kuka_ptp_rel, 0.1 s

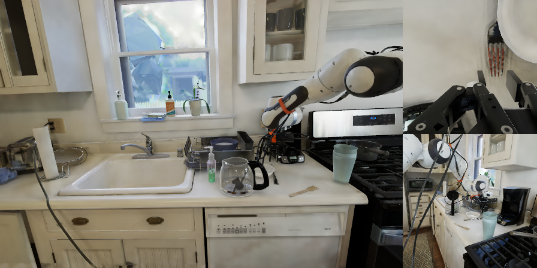R joints -2 46 -11 -80 5 132 32, 743 -149 54, 8 -8 -99, 69 72 0, 33. Camera 49 677 453, 85 -47 -23, -49 -87 -4

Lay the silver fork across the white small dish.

PTP_REL {A1 -0.17, A2 0.51, A3 0.22, A4 0.59, A5 0.04, A6 -0.24, A7 -0.31}
GRIP(33.1)
